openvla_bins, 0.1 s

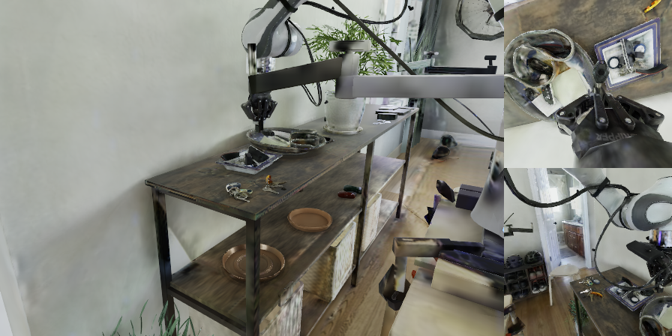R 23 -128 1091, -1 94 34, -79 20 -58, 8. Camera 322, 0 -95 -32

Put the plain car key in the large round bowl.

132 125 137 128 126 127 0
